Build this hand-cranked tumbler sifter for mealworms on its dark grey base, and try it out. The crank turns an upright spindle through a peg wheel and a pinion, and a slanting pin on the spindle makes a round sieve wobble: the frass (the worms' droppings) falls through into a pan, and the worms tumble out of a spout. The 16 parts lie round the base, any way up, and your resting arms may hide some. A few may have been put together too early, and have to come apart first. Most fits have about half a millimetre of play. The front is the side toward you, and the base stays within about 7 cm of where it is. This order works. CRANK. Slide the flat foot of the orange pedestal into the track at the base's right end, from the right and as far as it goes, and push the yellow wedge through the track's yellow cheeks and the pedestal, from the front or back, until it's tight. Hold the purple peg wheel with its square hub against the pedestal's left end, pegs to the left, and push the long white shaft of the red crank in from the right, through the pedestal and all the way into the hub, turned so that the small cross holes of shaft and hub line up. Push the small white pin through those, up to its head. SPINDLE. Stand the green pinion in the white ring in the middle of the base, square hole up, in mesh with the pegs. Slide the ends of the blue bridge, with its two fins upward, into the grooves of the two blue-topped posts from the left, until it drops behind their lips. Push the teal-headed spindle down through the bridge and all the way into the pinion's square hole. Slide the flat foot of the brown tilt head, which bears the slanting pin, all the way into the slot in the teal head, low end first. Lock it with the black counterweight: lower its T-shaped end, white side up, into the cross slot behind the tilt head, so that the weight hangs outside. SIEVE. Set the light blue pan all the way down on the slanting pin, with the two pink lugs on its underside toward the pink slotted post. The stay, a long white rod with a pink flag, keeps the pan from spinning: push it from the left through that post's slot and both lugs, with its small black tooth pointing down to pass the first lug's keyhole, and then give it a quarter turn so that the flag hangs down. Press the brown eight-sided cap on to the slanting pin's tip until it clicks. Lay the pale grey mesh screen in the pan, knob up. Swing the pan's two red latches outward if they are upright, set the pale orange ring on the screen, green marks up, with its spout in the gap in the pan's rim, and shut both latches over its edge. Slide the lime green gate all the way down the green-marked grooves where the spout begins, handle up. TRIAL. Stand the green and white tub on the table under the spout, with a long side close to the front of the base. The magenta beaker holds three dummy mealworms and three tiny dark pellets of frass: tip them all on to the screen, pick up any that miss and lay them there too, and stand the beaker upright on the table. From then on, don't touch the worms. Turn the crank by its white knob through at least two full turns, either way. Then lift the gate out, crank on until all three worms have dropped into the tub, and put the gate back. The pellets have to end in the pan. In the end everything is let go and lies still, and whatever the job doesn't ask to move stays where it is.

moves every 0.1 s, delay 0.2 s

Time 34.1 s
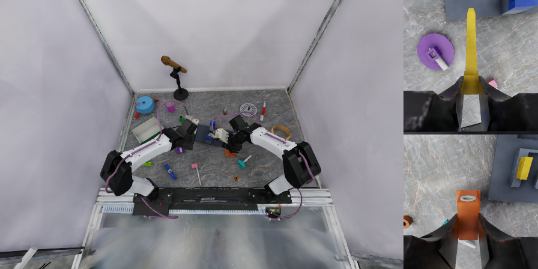C560 R529728360454588510522500598026 L475716357519585549593500464018

R510489541502502504490
R511492546503503504490
R508493541503501503490
R504494533502500503490
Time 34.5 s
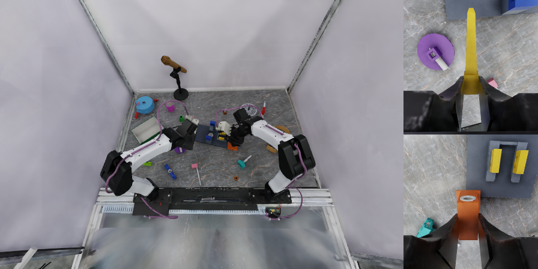C560 R534728370454588512526500597026 L475716357519585549593500464018

R499494529503499504490
R496494525504499504490
R494493523504499504490
R490493519504500504490
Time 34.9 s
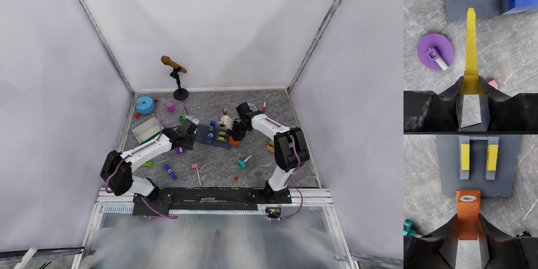C560 R537730379455588513528500596026 L475716357519585549593500464018

R488492518504501504490
R489491515504501504490
R491491512503501504490
R494493510502501503490
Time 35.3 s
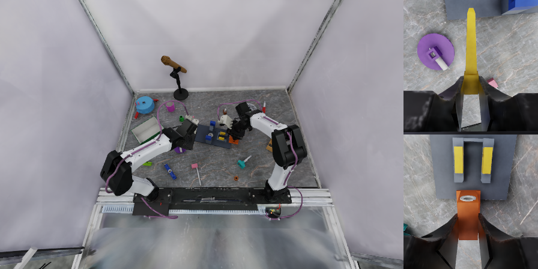C560 R536732381455588513527500596026 L475716357519585549593500464018

R496495507502502502490
R497497505501502501490
R497497505
R497497504
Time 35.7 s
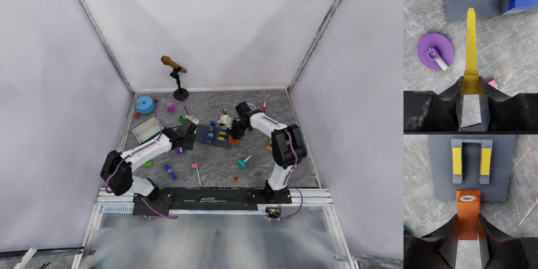C560 R536732382454588513527500596026 L475716357519585549593500464018

R497497504
R497497504
R497497504
R497497504
R498497504
R498497504
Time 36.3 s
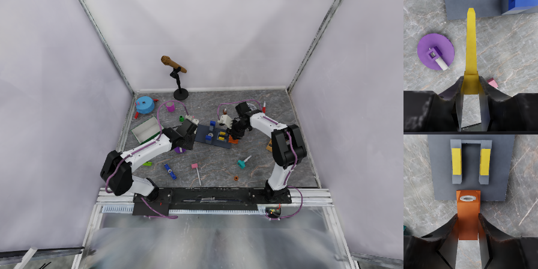C560 R536732382454588513528500596026 L475716357519585549593500464018

R498497504
R498497504
R498497504
R498497503
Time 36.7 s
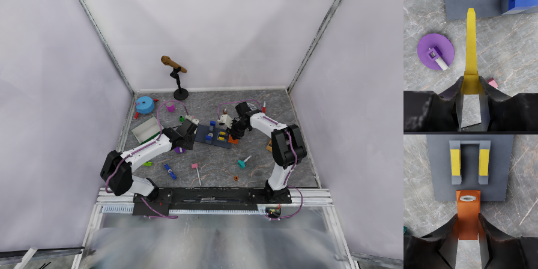C560 R536732382454588514529500596026 L475716357519585549593500464018

R499498502
R499498502
R500498501
R500498501
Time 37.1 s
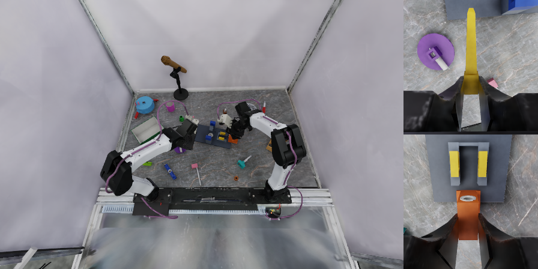C560 R536732382454588514529500596026 L475716357519585549593500464018

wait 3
R497500501
R494500501500500501490
R493501501
R495502501
R498503501
